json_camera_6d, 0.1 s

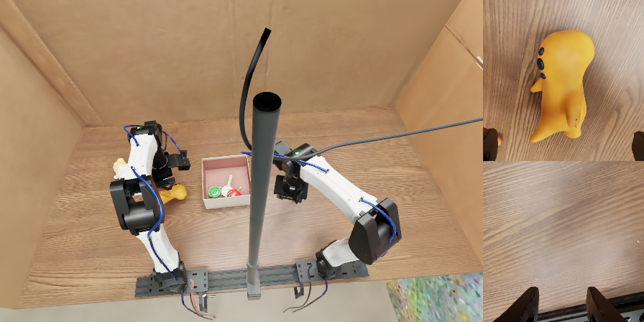R 158 126 889, 2 55 83, 98 17 -14, 32. L -278 65 969, 2 58 82, 34 76 -55, 85. Camera 988, -2 -55 -83
{"right": {"position": [0.158, 0.126, 0.889], "rotation": [0.218, -0.814, 0.538, 0.976, 0.172, -0.135], "gripper": 0.032}, "left": {"position": [-0.278, 0.065, 0.969], "rotation": [0.939, -0.288, 0.186, 0.343, 0.763, -0.548], "gripper": 0.085}}

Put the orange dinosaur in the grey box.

{"right": {"position": [0.157, 0.126, 0.889], "rotation": [0.217, -0.814, 0.538, 0.976, 0.172, -0.134], "gripper": 0.033}, "left": {"position": [-0.290, 0.067, 0.960], "rotation": [0.942, -0.285, 0.176, 0.335, 0.774, -0.538], "gripper": 0.086}}
